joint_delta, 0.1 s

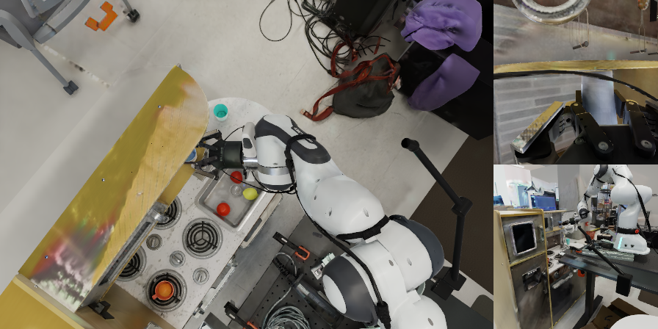R joints -39 45 16 -105 102 126 -152, 717 -132 350, 79 56 -26, -57 82 1, 45. Camera 454 -63 1562, 10 -12 -99, -79 -62 0

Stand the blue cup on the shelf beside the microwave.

R498495500494500499501460
